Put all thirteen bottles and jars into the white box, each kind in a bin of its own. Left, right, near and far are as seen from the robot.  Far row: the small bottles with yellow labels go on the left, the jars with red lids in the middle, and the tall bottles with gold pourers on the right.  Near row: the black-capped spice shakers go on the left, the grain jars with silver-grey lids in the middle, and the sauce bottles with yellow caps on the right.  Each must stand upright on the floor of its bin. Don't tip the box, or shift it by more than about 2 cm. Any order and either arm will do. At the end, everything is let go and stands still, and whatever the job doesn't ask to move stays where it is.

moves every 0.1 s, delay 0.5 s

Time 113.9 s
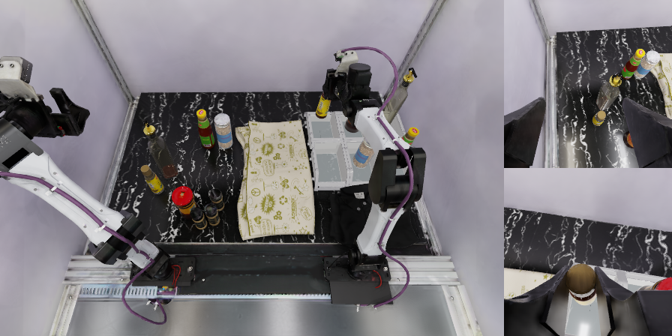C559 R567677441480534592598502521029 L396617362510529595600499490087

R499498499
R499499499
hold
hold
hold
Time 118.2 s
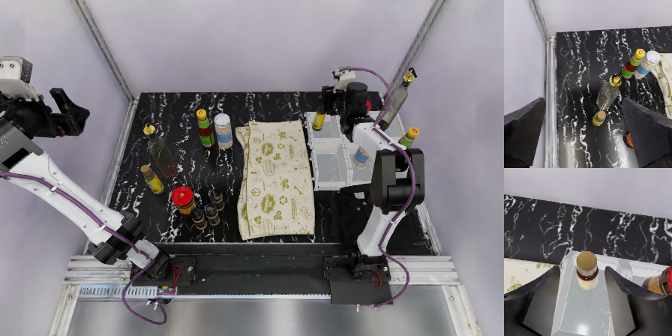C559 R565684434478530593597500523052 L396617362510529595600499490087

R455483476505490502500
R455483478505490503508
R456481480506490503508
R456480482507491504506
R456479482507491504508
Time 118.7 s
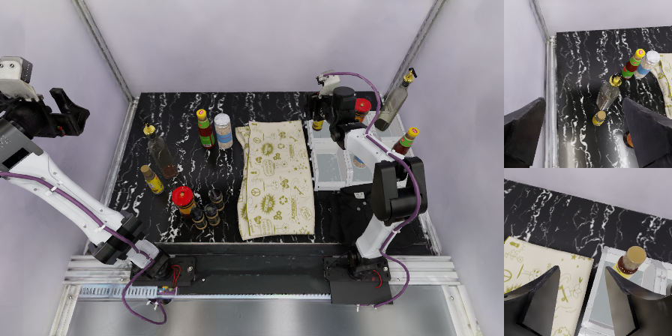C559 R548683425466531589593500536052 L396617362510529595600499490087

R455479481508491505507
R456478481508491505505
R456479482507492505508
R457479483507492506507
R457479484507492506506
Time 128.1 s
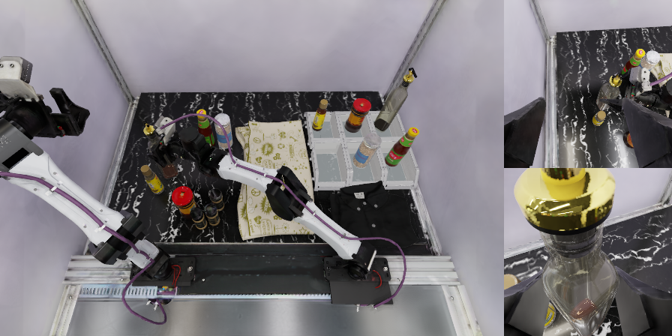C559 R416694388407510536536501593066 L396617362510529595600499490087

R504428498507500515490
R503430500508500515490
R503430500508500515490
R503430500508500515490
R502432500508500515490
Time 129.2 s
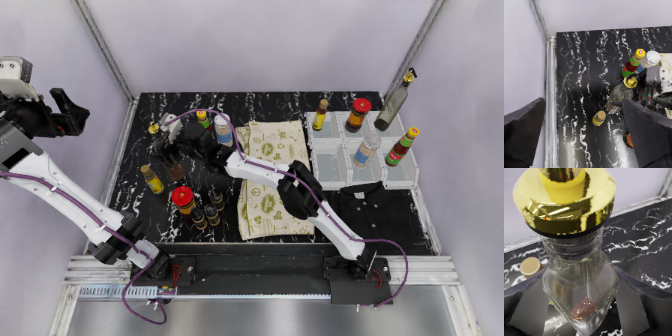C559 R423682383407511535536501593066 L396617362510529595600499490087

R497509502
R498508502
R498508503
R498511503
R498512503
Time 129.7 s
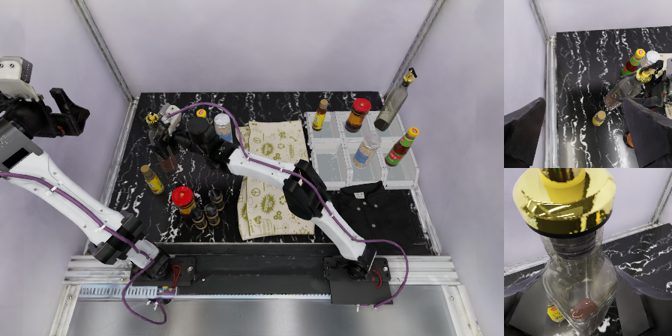C559 R423673383406502535535501594066 L396617362510529595600499490087

R499513503
R499514503
R500511502
R500506501
hold
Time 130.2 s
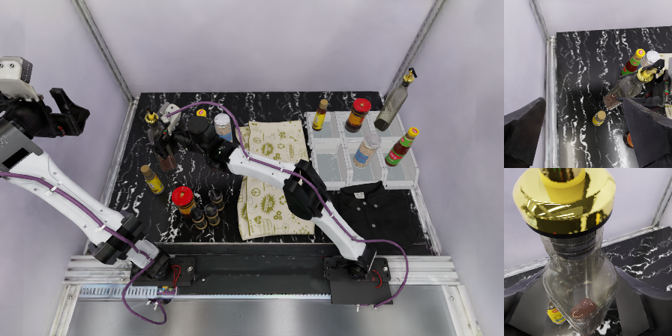C559 R423671383406500535535500594066 L396617362510529595600499490087

hold
hold
R508499502500502500490
R515498504500504500490
R529496507499508498490
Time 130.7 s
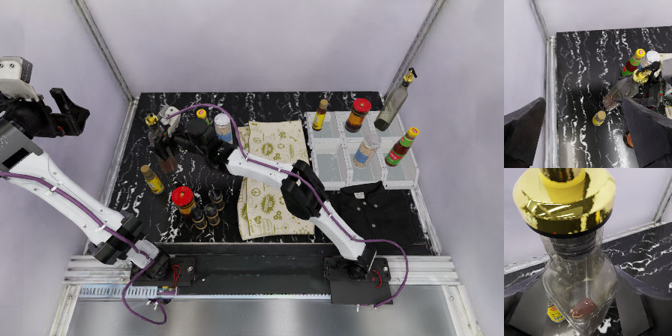C559 R422675383406502535535501594066 L396617362510529595600499490087

R541491509499511496490
R552474512500514498490
R557454514502515501490
R558448514503516502490
R558452513503516502490
R557465511502516501490
R556479510501515500490
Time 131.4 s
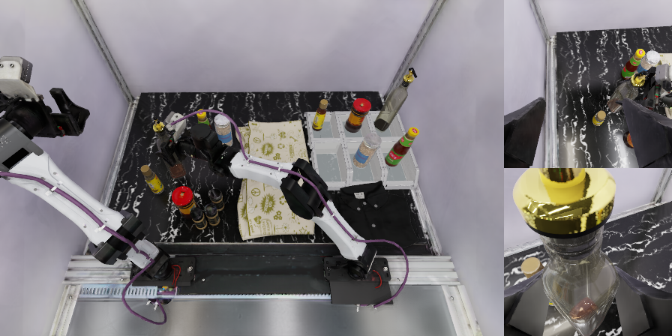C559 R429685385409512539540502592065 L396617362510529595600499490087

R555486511501515500490
R555486512501516500490
R556482512501516501490
R556477511502516502490
R557474510503516503490
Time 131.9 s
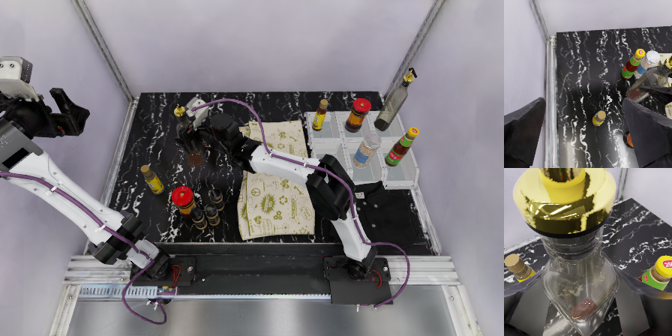C559 R448672390416510553554501584065 L396617362510529595600499490087

R557475510503516503490
R556479510502516503490
R556482510502516502490
R556485509501516502490
R556487509501516501490
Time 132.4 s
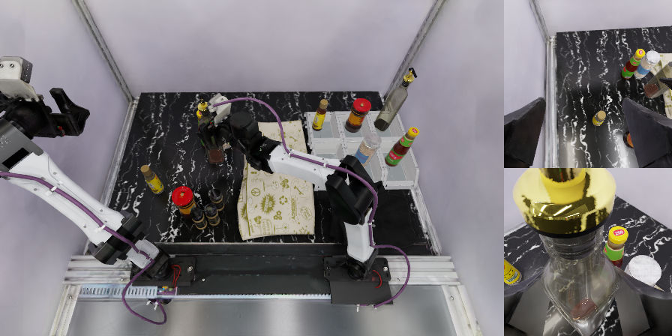C559 R466671395426513566566500575066 L396617362510529595600499490087

R557488508501516501490
R556489508500515501490
R557491507500515501490
R557493507499515500490
R556497506498515499490
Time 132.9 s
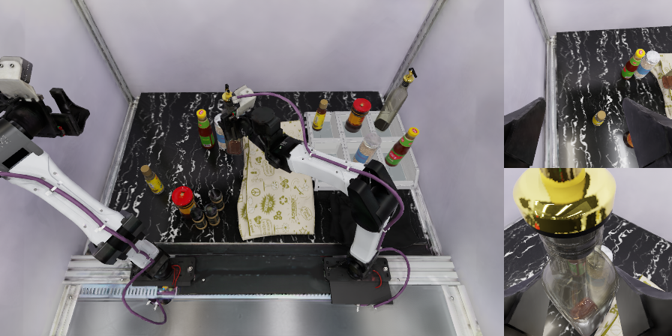C559 R484665400438510577578499563065 L396617362510529595600499490087

R556499506498515499490
R556502505497515498490
R555504505496515498490
R556504505496515498490
R555504504496515498490
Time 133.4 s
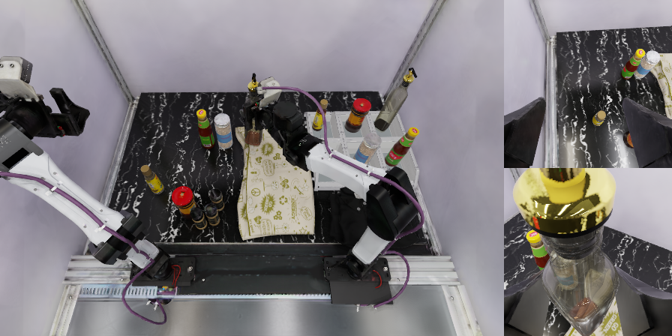C559 R502659405451507587587500549065 L396617362510529595600499490087

R555506504496515498490
R555506503496515498490
R554507503496515498490
R554507503495515498490
R554507503495515498490
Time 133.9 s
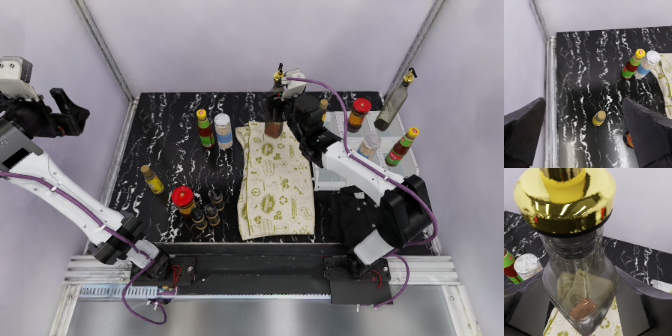C559 R521655410465505594594500535065 L396617362510529595600499490087

R553506503495515499490
R553504503496515499490
R552501503497515499490
R552498503497514499490
R552494502498514500490
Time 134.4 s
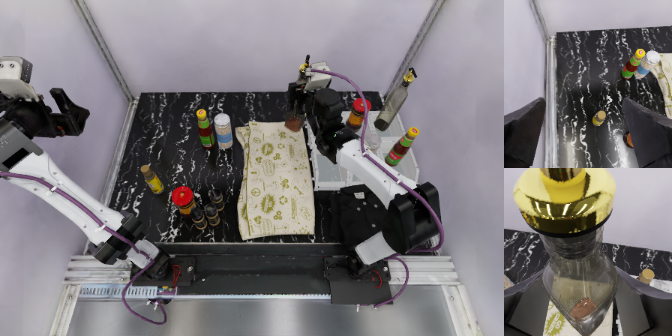C559 R539653414481506598598500519065 L396617362510529595600499490087

R552490503499514500490
R551486503500514500490
R549483504501514500490
R549485505500514500490
R549490506499515500490
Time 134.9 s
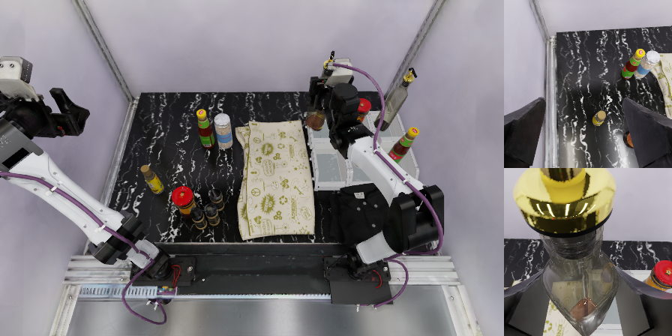C559 R556655418496509599600500504065 L396617362510529595600499490087

R549495507498515500490
R550503509497515500490
R550508509495515500490
R550510509495515500490
R550510507495515500490
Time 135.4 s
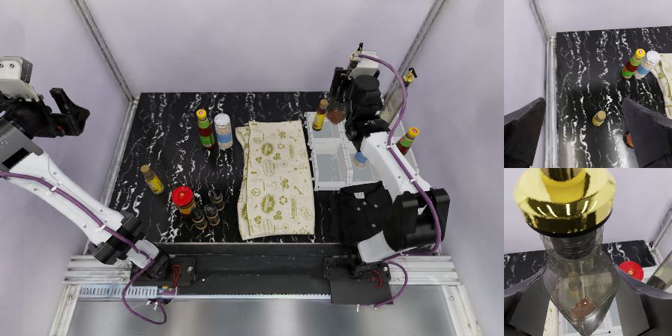C559 R577648421513506599599501487065 L396617362510529595600499490087

R549508505496515500490
R549512501497516501490
R550516499497516501490
R548523498497517501490
R546528499498517501490
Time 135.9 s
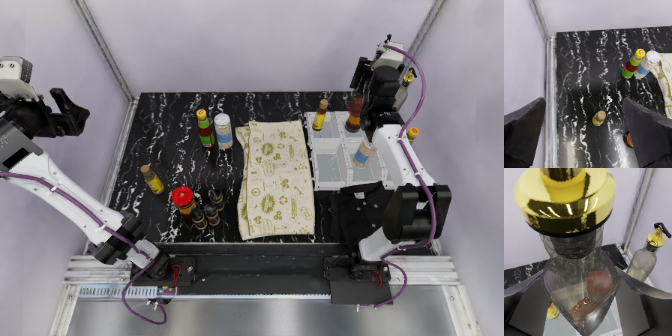C559 R595647425529506595596500471065 L396617362510529595600499490087

R543533502499517500490
R539537503499517500490
R535540502498516501490
R530539500497514501490
R525535499497512501490
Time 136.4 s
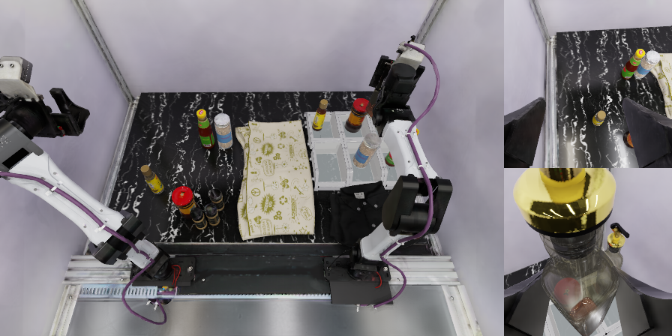C559 R613650425545508589589500455065 L396617362510529595600499490087

R521530498498511501490
R518526497498510501490
R515526497498509501490
R513526496497508501490
R513526496497507501490
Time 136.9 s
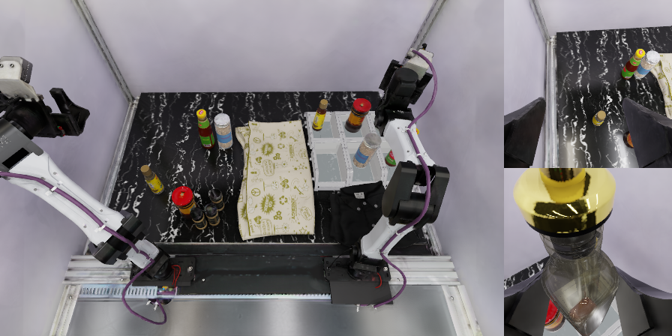C559 R624658427558508581581500442065 L396617362510529595600499490087

R512527496496507501490
R511527496496506501490
R511527496496506501490
R510527496496506501490
R508525495496505501490
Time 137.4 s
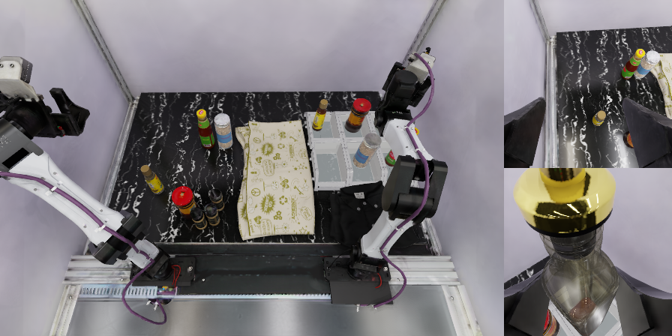C559 R628661428563506577577501437065 L396617362510529595600499490087

R507524495495505501490
R505523495495504501490
R505522495495504501490
R504522495495503501490
R504522495495503501490
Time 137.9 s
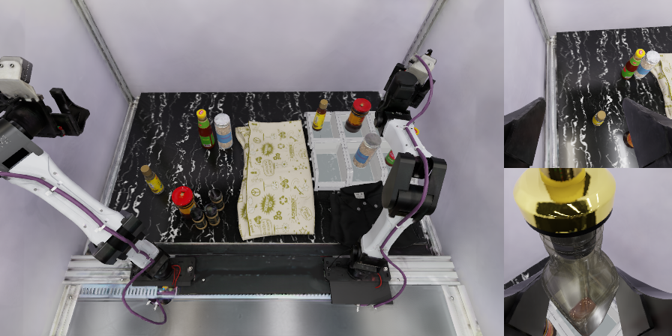C559 R631662428565505576576501435065 L396617362510529595600499490087

R504521496495503501490
R503516497496502501490
R502508498
R501502498
R500498499
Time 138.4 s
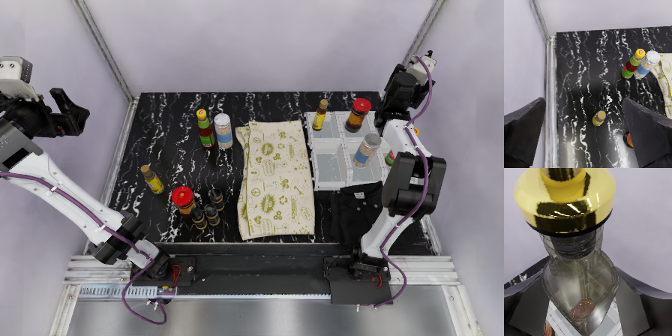C559 R631664428567506574574501433065 L396617362510529595600499490087

R499498499
R499498499
R499498499
R499498499
R499498499
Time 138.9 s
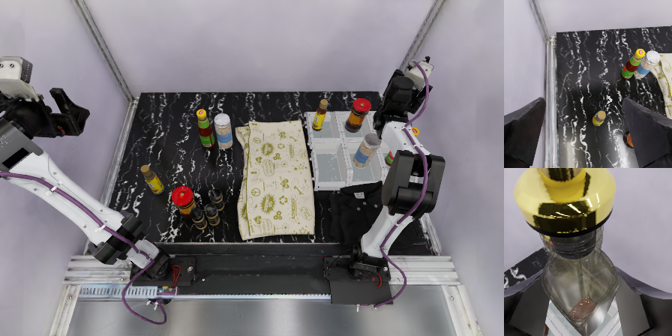C559 R632669427568509573573499432065 L396617362510529595600499490087

R499498499
R499498499
R499498499
R499498499
R499498499
R499497500
R499497500
R499497500
R499497500
R499496500
R501499502
R502501503
R504503505501500501490
R505505507
R505505507
R505505507
R504505508
R503505508
R502505508
R502508508
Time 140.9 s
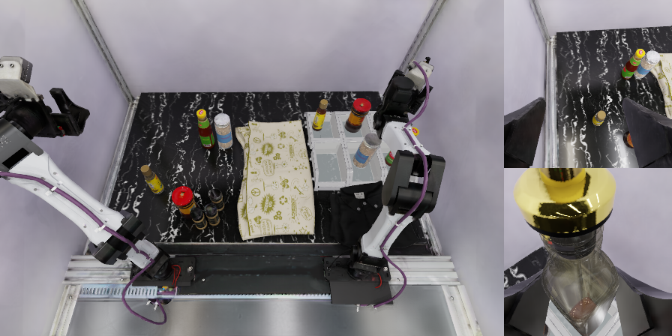C559 R633669427568510572573500431065 L396617362510529595600499490087

R502510508
R502511507
R501509506
R500508505503499500490
R500508504
R500512503
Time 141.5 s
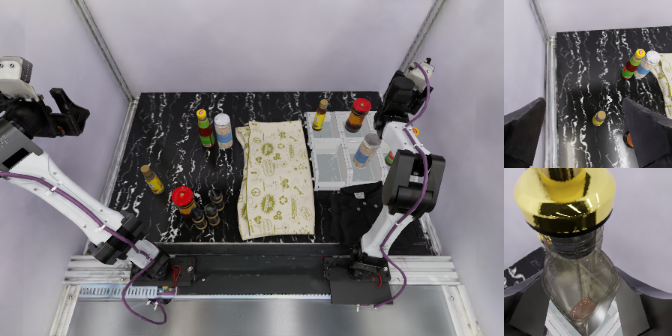C559 R633671427568511572573499431065 L396617362510529595600499490087

R500517502
R500520502
R500522502
R500522502
R500518502
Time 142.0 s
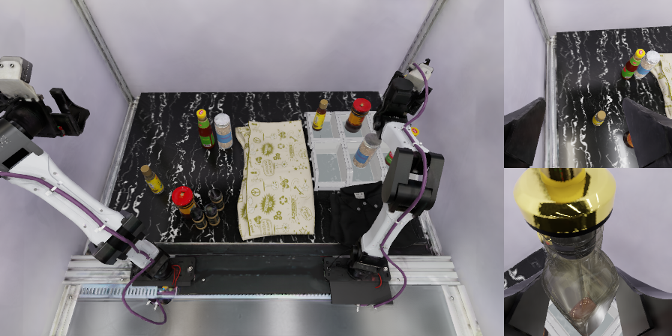C559 R634671428568509572573501431065 L396617362510529595600499490087

R500516502
R500516502
R500517501
R500520501
R500521501
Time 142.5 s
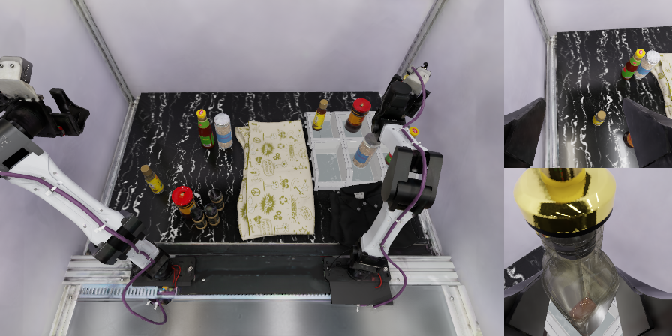C559 R634675428568510572573501431065 L396617362510529595600499490087

R500517501
R500517501
R499516501
R499517501
R499520501
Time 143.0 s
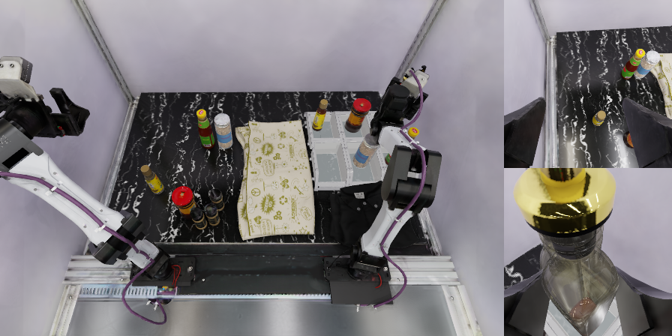C559 R634678428569509572573501431065 L396617362510529595600499490087

R499521501
R499518501
R499517501
R499516501
R499517501
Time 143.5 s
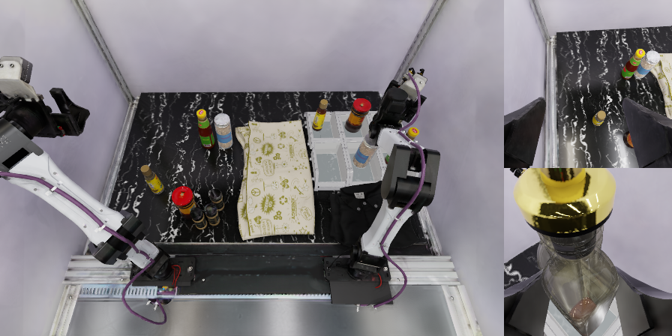C559 R634681428569509572573501431065 L396617362510529595600499490087

R499519501
R499521501
R499518501
R499517501
R499517500
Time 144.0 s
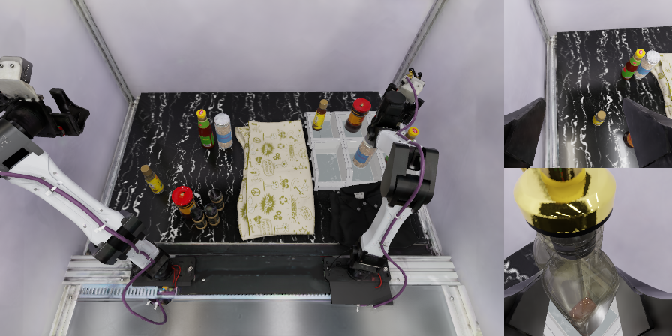C559 R634684428569509572573501431065 L396617362510529595600499490087

R499518500
R499520500
R499521500
R499517500
R499513500
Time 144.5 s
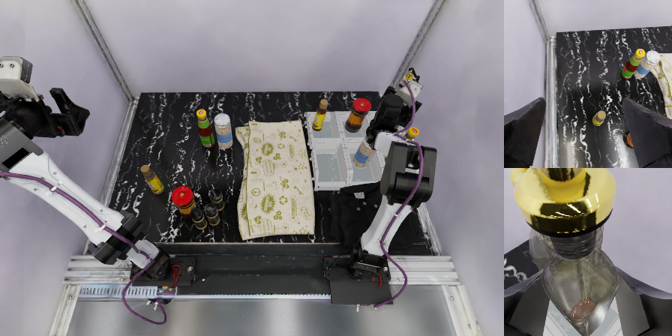C559 R634687429569509572573501431065 L396617362510529595600499490087

R499510500
R499508500
R499509500
R499510499
R499508499
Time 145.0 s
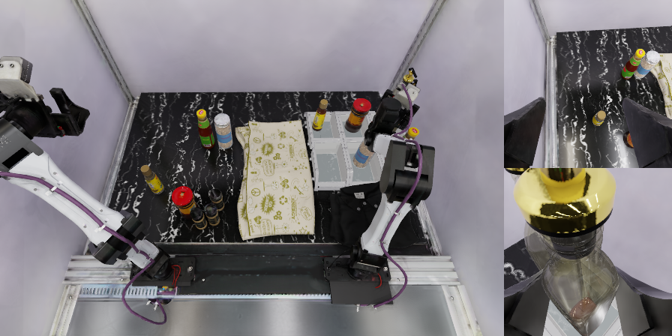C559 R634691429569510572573501431065 L396617362510529595600499490087

R500505499
hold
hold
hold
R500505499498500500490
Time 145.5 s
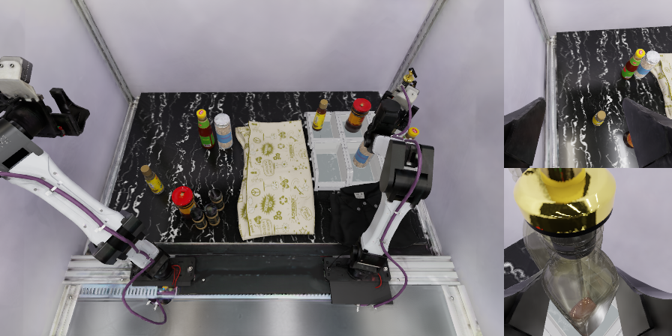C559 R634693428568510572573501431065 L396617362510529595600499490087

R499511498497500500490
R498526495491500502490
R498540492485500503490
R498540492485500503490
R498540492485500503514
R497540492485500503513
R498539492485500503513
R498539492485500503500
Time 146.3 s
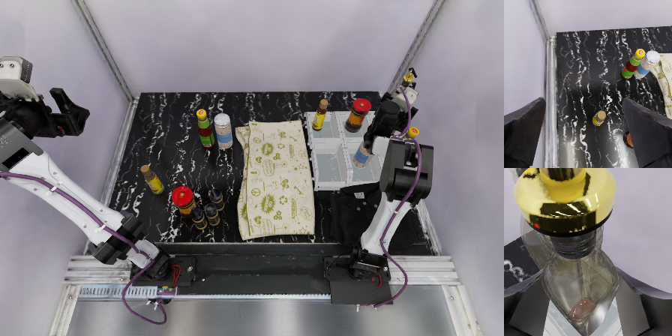C559 R634693428568509573573501432065 L396617362510529595600499490087

R497539493485500503500
R497538492486500503500
R497532492487500503500
R496512492492500501500
R495491494498500500500
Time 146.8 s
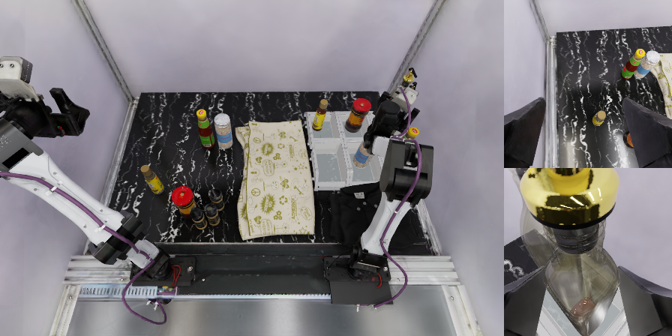C559 R634694428568510573573501432078 L396617362510529595600499490087

R491472492504500499500
R486457489507500498500
R480447483509500498500
R476439479511500497500
R470447474509498498500
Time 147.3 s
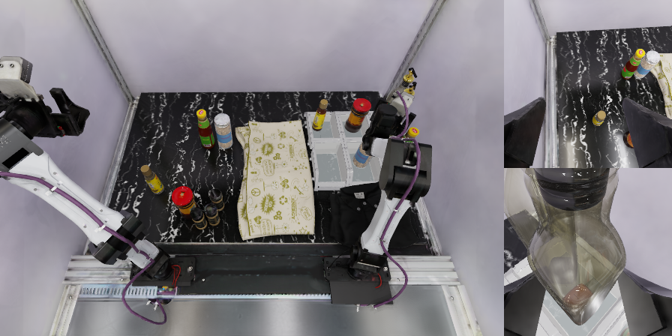C559 R633702427568518571573496432078 L396617362510529595600499490087

R466460472506495499500
R462472473502491500500
R460479475500487501500
R455483478499482501500
R451485480499477502500
